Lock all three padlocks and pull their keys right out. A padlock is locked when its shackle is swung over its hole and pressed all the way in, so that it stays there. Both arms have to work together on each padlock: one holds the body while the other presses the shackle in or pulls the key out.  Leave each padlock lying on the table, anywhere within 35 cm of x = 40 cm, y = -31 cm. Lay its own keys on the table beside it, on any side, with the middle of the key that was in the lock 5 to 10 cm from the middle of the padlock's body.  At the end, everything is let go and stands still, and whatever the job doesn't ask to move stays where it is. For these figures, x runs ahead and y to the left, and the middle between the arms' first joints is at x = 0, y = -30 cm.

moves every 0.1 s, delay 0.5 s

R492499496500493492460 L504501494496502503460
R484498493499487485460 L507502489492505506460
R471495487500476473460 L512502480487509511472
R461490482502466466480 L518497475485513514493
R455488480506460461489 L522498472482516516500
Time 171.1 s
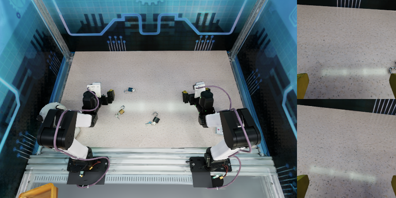C559 R568719399494535594599491510093 L438721399510540591599491493093

R454490480508458459500 L521501470480518516500
R453491479512456459500 L520507466478519516500
R453489480516455460500 L520509463476521516500
R452484482522455463500 L522508461477523514500
R451481482525454465500 L523506461478524513500
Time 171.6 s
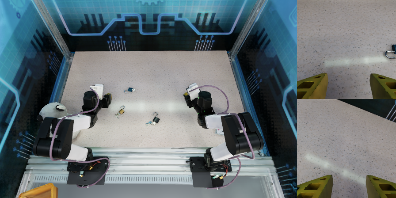C559 R560719395483538591590468531035 L441723392513551585599498486048

R451479483530455468500 L523505461479525511500
R451477483533455470500 L524505461479526509500
R450474483538456473500 L525508466480526507500
R450473484542457475500 L527514469481525506500
R456473488540464481500 L524520479485519504500
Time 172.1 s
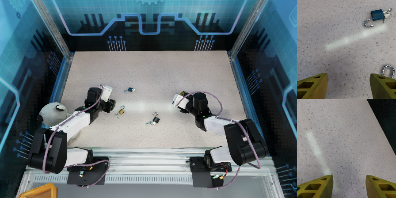C559 R544719386456543579539429559035 L448724381518573566593510464048

R463476491535470486500 L519519489490512502500
R476479496525480493500 L512509496495507500500
R484482500517488497500 L509500500498504499500
R489484502511493500500 L508494502501503498500
R491486502508495501500 L508493502501503498500
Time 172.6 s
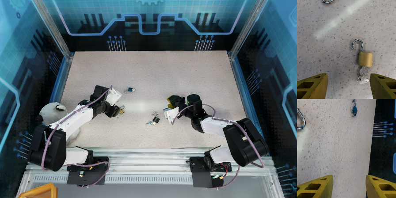C559 R527716378433539563480409536035 L456728371524587542578509437048

R492487502506496502500 L508493502501503498500
R492488502505496503500 L508493502501503498500
R493489502504497503500 L507494502501503498500
R495491502503498502500 L504496501
R497493502 L502499499
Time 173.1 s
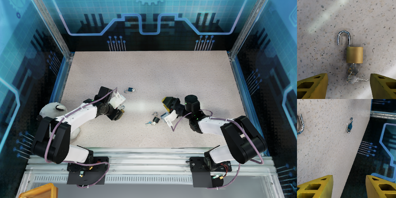C559 R521714376426534557466407511035 L457733368524591534574506433048

R498495502
R499498501
hold
hold
hold
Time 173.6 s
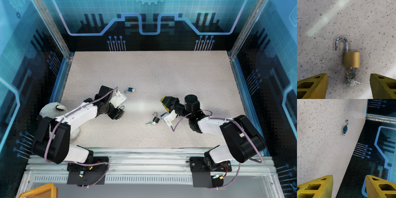C559 R519712376423531556467406506035 L459732369527590535572505431048

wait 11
L502501502497500501500
L504502504495500502500
L507505507492500503500
L508510507490499504500
L505516503490498504500
L502518500492498503500
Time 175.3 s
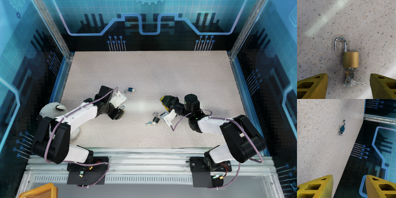C559 R518710376423529556467406504035 L460732368527590534572505431048

L499518499494497503500
L499516500495497502500
L499513501496497502500
L499511503498497501500
L499511503499497501500
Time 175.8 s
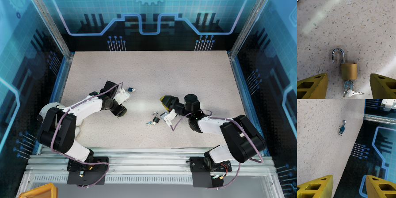C559 R518710376423529556467406504035 L463732371525593528570502429048

L499512503
L499511504
L499509504
L499508504
L499508503
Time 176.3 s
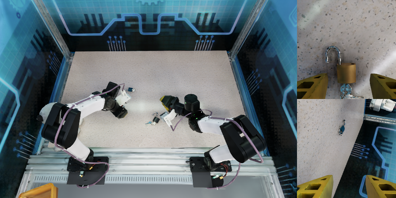C559 R518710376423529556467406504035 L463737370523595522570499429048

L499508503
L499508503
L498507502
L497505500
L497504499
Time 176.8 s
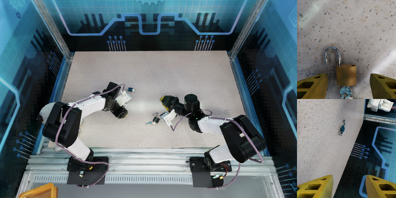C559 R518710376423529556467406504035 L463738370523595522570499429048

L497503498
L498502498
L498501499
L499501499
hold
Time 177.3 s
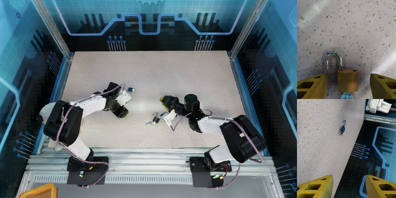C559 R519711376423530556467406505035 L464739371524595523572499430048

hold
R499499500500500500492 L499501499500500500460
R498499499500499500492 L500500499500500500460
R496497498500499500495 L500500499500500500473
R495496498 L500500500500500500478
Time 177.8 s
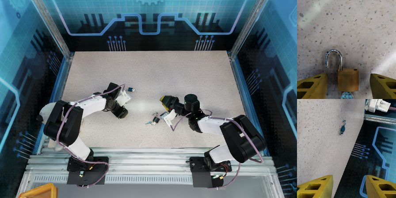C559 R519711376423530556467406505035 L463740371523595523572499431048

R494496497501499501500 L500500500500500500478
R494494498 L500500500500500500478
R494494499 L500485500
R494493500502500501500 L500470500
R494494502 L509453502499511499490
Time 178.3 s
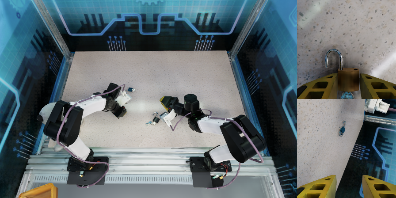C559 R518710376422530555467406505027 L463740371523595523572499431024

R494495504502500500500 L519437507499522497490
R493497504 L531440510501536494490
R493500505500500500500 L538455503498547491490
R494503505 L541477494495554490490
R495504505499500499500 L542490489494557489490
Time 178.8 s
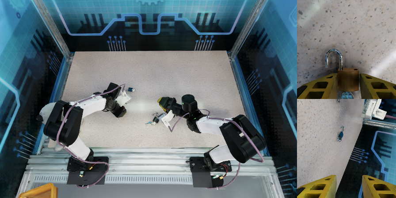C559 R514710374421530553467406504027 L463739370522595521572499430024

R494503505 L543490490498557485490
R494502506500499499500 L546484492502557481490
R494504506 L547480495505555477490
R494504505 L547480495506555474490
R495504504 L540481492505546475490
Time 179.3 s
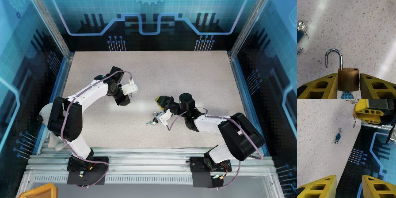C559 R512709375420529552468405504027 L473722379532593516544501410024

R496503503500499499500 L533482490504539477490
R498502503 L521482486501526483490
R499501502 L514482487498516487490
R500502501 L509484487496509491490
R500502501 L507486488495506493490
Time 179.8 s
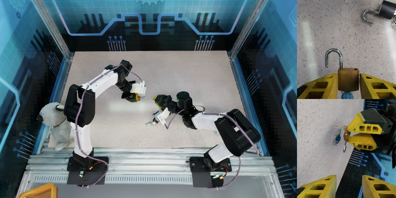C559 R509710377420531551467406504027 L489723384550586491475504403024

R500503501 L506487490495504494490
R501502500 L506488490495504494490
R501502500 L505489491495503495490
L503493492495502496490
L502497494496501498490
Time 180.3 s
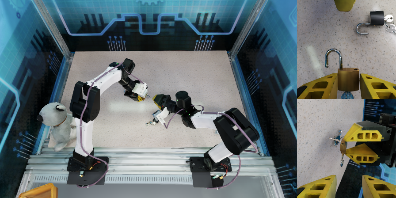C559 R508710377420531551467406504027 L495721383556581482453514413024

L501499496
hold
hold
hold
hold
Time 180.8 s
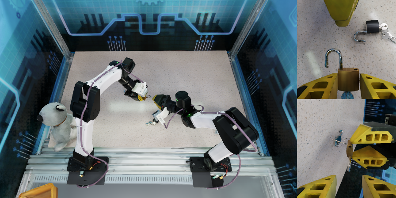C559 R508711378420531551466406505027 L497718382559578478450514414024

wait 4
R499500502497501502500
R499500504495502503500
R494502507492502504500
R490501510492502504500
R488500512492502504500
R490499511493502504500
R493500506494501503500
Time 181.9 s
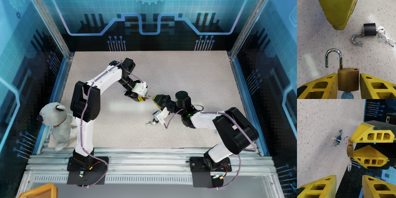C559 R508711378420532551466406505027 L497718380560576476450512414024

R493501504495500502500
R492501504495500502500
R490501504496499502500
R489502504496499501500
R490501502496499501500
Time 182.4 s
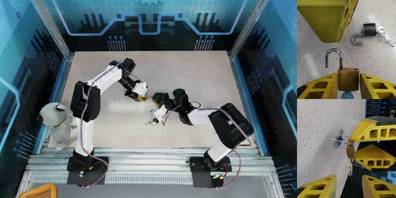C559 R506712381420532550469406511027 L497718380560576476450512414024

R492499501497499501500
R494498500497499501500
R495500499497500501500
R495500499497500501500
R496500499497500501500
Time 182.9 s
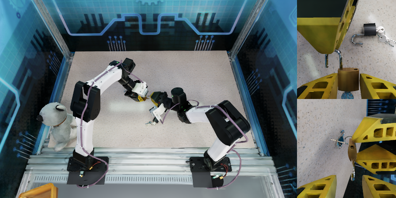C559 R504714383420533550469406513027 L497718380560576476450512414024

R497500500497500501500
hold
hold
hold
hold
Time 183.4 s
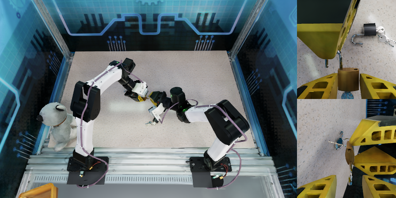C559 R503713383419533549469406513027 L497718380560576476450512414024

hold
hold
hold
R500500500500499500474
R500501501500499500474
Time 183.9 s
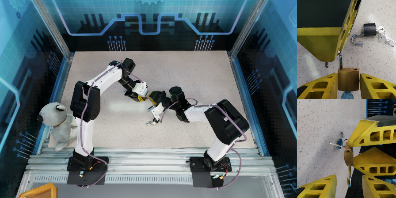C559 R502714383420534549470406515027 L497718380560576476450512414024

R500501501500499500491
hold
R500502500494502504500
R500502500488505508500
R501504499475511517498
R501505498464516524498
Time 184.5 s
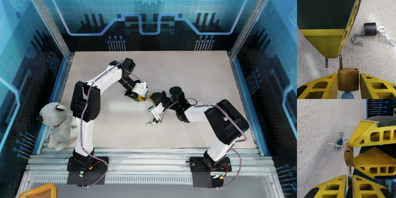C559 R502714383420534549470406516003 L497718380560577476450512414024

R501505497452521531498 L499500501
R502506496444525536498 L498501501
R501505494438528540498 L498501502500499501490
R501505492434530543498 L497502502
R500504491433531544498 L496503501
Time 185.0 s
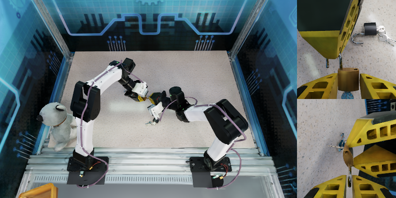C559 R502714384420534549479407530003 L497718380560577476450512414024

R499503491432532545498 L495503502
R499501491432532544498 L495504502
R498499491432532544498 L494504503500498502490
R498498492433531543498 L494504503
R499497492434531542498 L494505502
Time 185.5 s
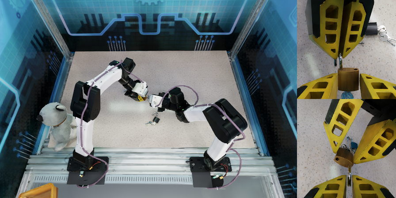C559 R502716382421534551531450581003 L497718381560577477450513414024

R500496493440529539498 L495504502
R501495494444527535498 L495504502
R502495495454523529498 L496504502
R503496496461520524498 L496503501
R504495498470516519498 L500502500
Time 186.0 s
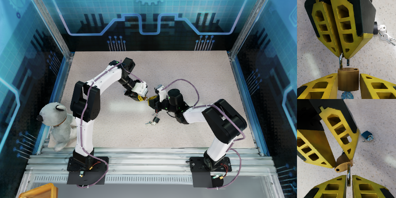C559 R500716380422536552563535570003 L497718381560577477450513414024

R505496499479512513498 L503499499500501498490
R503498499488508507498 L508496494499502496490
R501499499493506504498 L512493491498503495490
R499500499495504502498 L518488487498504493490
R498501499496503501498 L524483482497506490490
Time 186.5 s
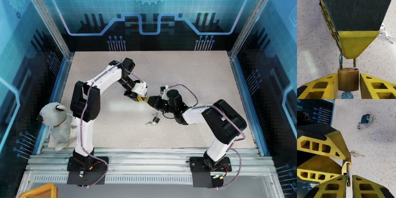C559 R498715379422538550548587507004 L496719381558578477451511413024

R496502499499501499498 L532478477497507488490
R493503498502499497498 L538473473496509485490
R491504498504498496498 L540470470496510484490
R490504498506497496498 L543467468495510483490
R490504498504497497498 L542467469495510483490
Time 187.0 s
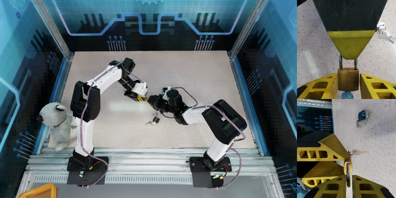C559 R498715379423539550539592490004 L496719381558578477450512414024

R490503498502498498498 L542467468495510482490
R491502498 L543466468495510482490
R491502498 L543466468494510481490
R493500498 L532473475495508485490
R495499498502499499498 L522480483496505488490
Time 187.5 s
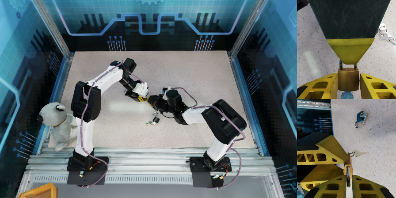C559 R498716379423539551539591489004 L497719381557579478450512414024

R498498498 L512487490496503492490
R500497499502500499498 L502494497497500495490
R501497499 L498497500498499496490
R502496499 L493500503498498498490
R502497499 L496500501498499498490
R502497499 L496500501498499498490
R502497499 L497500500498499498490
R502497499 L497500500498499498490
R502497499 L497500501498499498490
R502497499 L496500500498499498490
R502497499 L497500500498499498490
R501497499 L497500500498499498490
R501498499 L497500500
L497501500
L497501501
L497502501
L497502501
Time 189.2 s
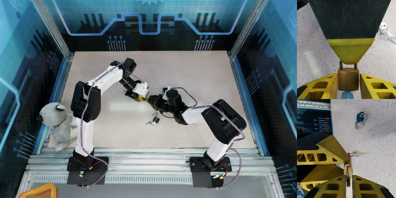C559 R498716379423539551540591489003 L497719381558579478450513414024

L497502501
R501500500501501500528 L497502501
R501500500501501500528 L497502501
R501500500501501500519 L499502500
L506502494
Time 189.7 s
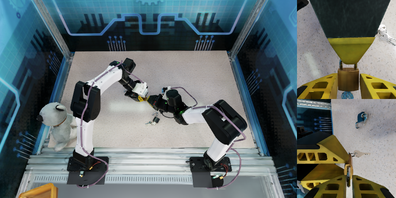C559 R498715379423539551540591490003 L497719381559577477450513414024

L508502492500503501490
L507502493500503501490
R506495497502501501500 L506501494
R513492493502502502500 L503501497
R521486487506503501500
R527482486509504501500
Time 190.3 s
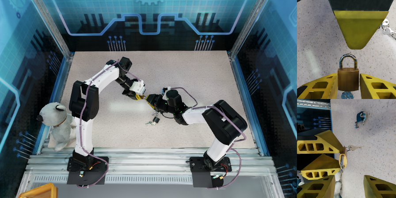C559 R498715379424540551541591490030 L494719384560577479454513412024

R521482489515502495500 L499500500494492504490
R514486494520501490500 L499500500489484508490
R507491500523501485500 L500500500481472513490
R504499499523500482500 L500499500475463517490
R501501499523500480500 L500497501472456519490
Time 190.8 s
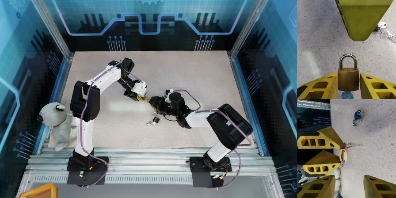C559 R503714374425539553541591491030 L496719382559578478451513414024

R500501500523500479500 L500495502471452521490
R500500501523500478500 L499494502471449521490
R500500502522500478500 L499495501472448521490
R500501503522500477500 L498495500472447521490
R499501503522500477500 L497495501473446521490
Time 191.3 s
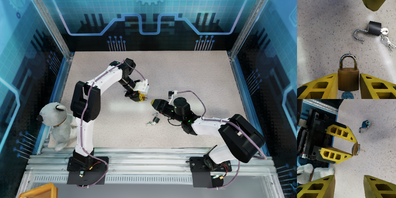C559 R507709371429534561552585514030 L495720381555581479474492404024

R498500503522500477500 L497494502475445521490
R497499504522500477500 L497495501476444521490
R496498506521501476500 L497495501478443521490
R495498507521501476500 L497495501479443520490
R494498508521501476500 L496495502481442520490
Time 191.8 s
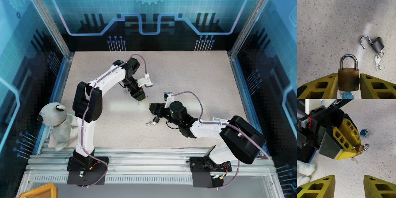C559 R505708370434533568568565535030 L496720380547586481529464411024

R493498509521501475500 L495495503482441520490
R492499510520501475500 L495495502484441520490
R490498511520501475500 L495495502485441519490
R490500514515502480500 L495495501488449517490
R490503517510502485500 L495495502490456514490
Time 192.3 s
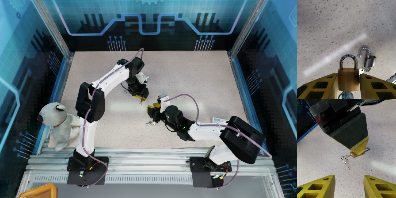C559 R504708368441531575581529551030 L497719379536592483586460467023

R493502516506503491500 L494496502494470511490
R494500512503502496500 L494496502497482508490
R495498509502502499500 L494495502499490505490
R495498508 L495494502500495504490
R495498508 L496494501500497503490
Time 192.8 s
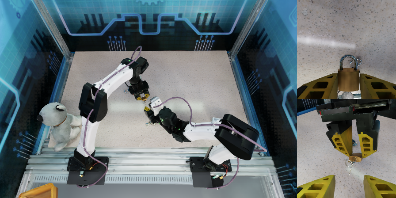C559 R502709369448530580583495556030 L499718379528595486593477529023

R494498508 L496494502501498503490
R495498506 L497495501
R498498504 L497498500
R499498503 L498499499
R500498502
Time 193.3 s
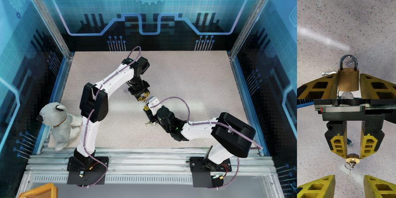C559 R502710371451530582582486555030 L499719380525596486584485552024

R499498501
R499497501
R499498500
hold
hold
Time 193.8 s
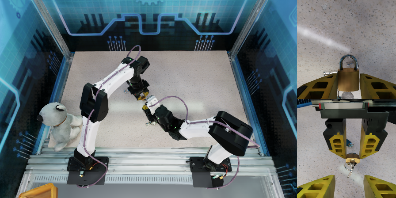C559 R500710372452530582583485554030 L497718380523597487584487553024

hold
hold
R499503506
R498505511499501499500
R496507515
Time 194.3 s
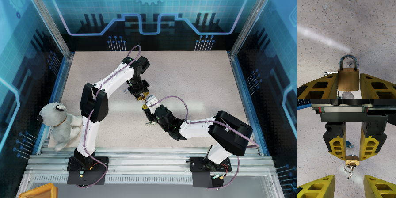C559 R500709372451529582583486554030 L497718380522597487584488553024

R495507515499501499500
R495507512499500499500
R495506509
R496505508499499499500
R495504507
R495505507498498499500
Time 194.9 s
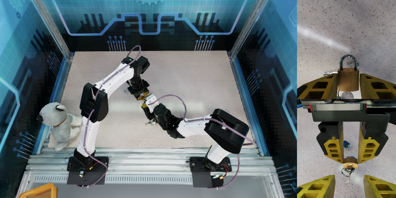C559 R499711376453530583584485552030 L497718380522597487584488553024

R495506506
R496507505498498498500
R496507501498498498500
R497506499498497498500
R499506498498497499500
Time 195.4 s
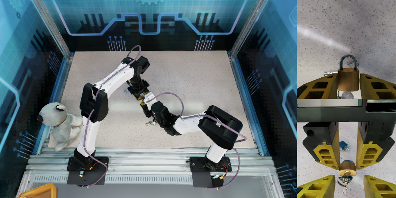C559 R498713379455531584585485551030 L497718380522597487584488553024

R499506498498497499500
R499506498498497498500
R499506498498498498500
R499505498
R500505498
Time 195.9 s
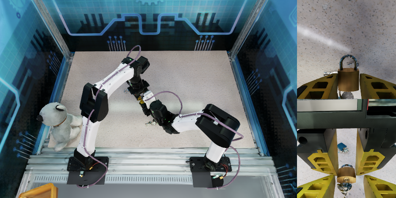C559 R497713382456531584585485550030 L497718380522597487584488553024

R500505499
R501504499
R501503500
hold
hold
hold
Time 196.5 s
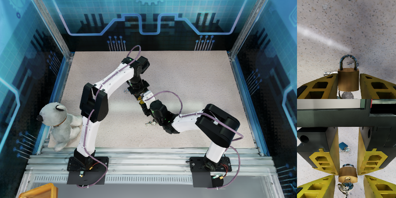C559 R496713381455532583585485551030 L497718380522597487584488553024

hold
hold
R500499500500500501470
R500499500500500501470
R501499500501500500487
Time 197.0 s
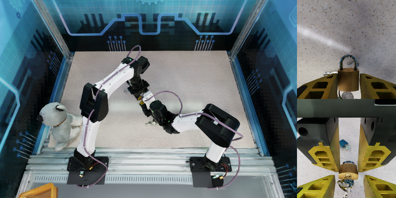C559 R497715381455534583584485552030 L497718380522597487584488553024

R500499500501500501487
R500499500501500501487
hold
hold
hold
hold
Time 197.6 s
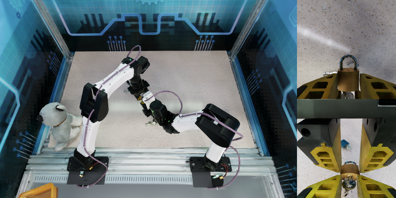C559 R496715381454534582584485553014 L498718380523597487584487553024

R501497498 L499501502
R501495496 L498501503
R503492493 L497502504501499501490
R505489490 L496503506
R507485486501500502490 L495503507
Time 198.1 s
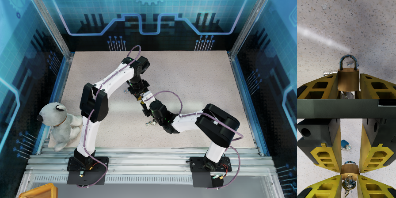C559 R496715381454534582584485553014 L497718380522597487584487553024

R510481482 L494504508501499502490
R510480481 L495504506
R509481481 L496504505
R510487483 L496504505
R512496484498502498490 L496504505
R511501488498503497490 L496504505
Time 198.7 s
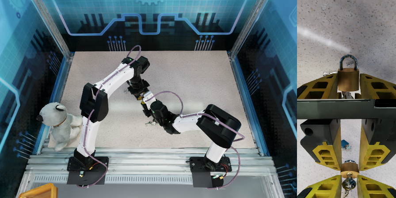C559 R497714380454533582584485553014 L498718380523597488584487553024

R510502491498503498490 L497504505
R508502493498503498490 L498503504
R508502493498502499490 L498504503
R507501494498502499490 L498505502
R507501494 L498506501
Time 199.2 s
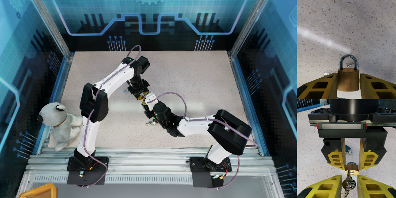C559 R498707375451529582583486554014 L497718380522597488584487553024

R505500495 L499505500
R504500497 L500504499
R502502498
R502502499
hold
